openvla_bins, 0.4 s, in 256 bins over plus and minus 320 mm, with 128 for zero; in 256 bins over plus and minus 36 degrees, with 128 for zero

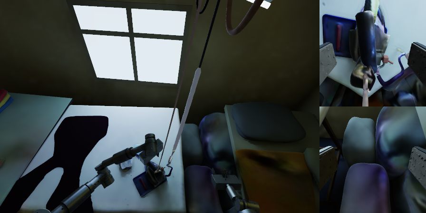R 403 435 1090, 3 -18 98, 100 2 -3, 78. L -48 339 1032, 0 63 78, 73 -53 43, 78. Camera 1205, 2 -67 -74

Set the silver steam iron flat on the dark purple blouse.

128 128 128 128 128 128 255 131 133 128 116 117 118 255
